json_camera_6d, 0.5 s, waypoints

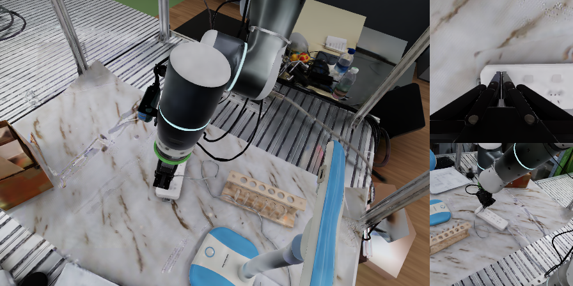R -159 116 700, -31 55 77, 12 -79 61, 0. Camera 692, 12 -60 -79
{"arm": {"position": [-0.159, 0.116, 0.700], "rotation": [-0.942, -0.282, -0.180, 0.120, -0.786, 0.606], "gripper": 0.000}}

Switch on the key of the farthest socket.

{"arm": {"position": [-0.160, 0.119, 0.704], "rotation": [-0.942, -0.283, -0.183, 0.118, -0.785, 0.609], "gripper": 0.000}}
